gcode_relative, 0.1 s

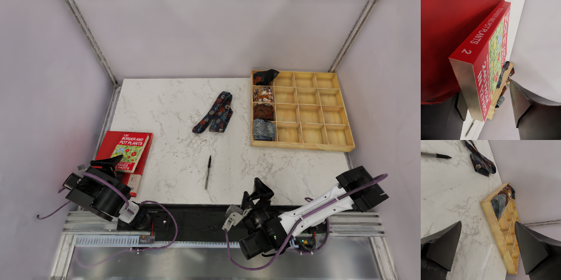R 90 -104 155, 90 42 -14, 31 -36 88, 83. L 230 421 68, 90 -11 -43, 43 2 90, 59. Camera -165 13 955, 49 3 -87, 1 -100 -3

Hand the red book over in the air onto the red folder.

T1 G91 G1 X0.0 Y0.0 Z0.0 A0.0 B0.0 C0.0 S84.1
T2 G91 G1 X-7.9 Y-0.2 Z3.5 A0.9 B0.6 C-0.6 S58.5
